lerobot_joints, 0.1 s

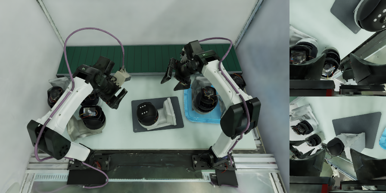R joints 19 99 96 -62 -26 36, 322 -93 221, 22 54 -81, -12 -81 -57, 76. L joints -25 83 84 -74 9 20, 241 182 206, 21 -27 -94, -73 -69 3, 75. Camera -175 8 951, 51 2 -86, 1 -100 -2
{"right_j1.pos": 18.6, "right_j2.pos": 98.7, "right_j3.pos": 95.9, "right_j4.pos": -61.9, "right_j5.pos": -26.2, "right_j6.pos": 36.5, "right_grip.pos": 88, "left_j1.pos": -24.8, "left_j2.pos": 82.8, "left_j3.pos": 84.0, "left_j4.pos": -73.9, "left_j5.pos": 8.5, "left_j6.pos": 20.4, "left_grip.pos": 87}

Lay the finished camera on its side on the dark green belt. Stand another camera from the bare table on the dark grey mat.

{"right_j1.pos": 22.6, "right_j2.pos": 101.7, "right_j3.pos": 99.9, "right_j4.pos": -70.8, "right_j5.pos": -18.9, "right_j6.pos": 31.5, "right_grip.pos": 88, "left_j1.pos": -17.2, "left_j2.pos": 78.2, "left_j3.pos": 82.4, "left_j4.pos": -76.7, "left_j5.pos": 10.4, "left_j6.pos": 17.2, "left_grip.pos": 88}
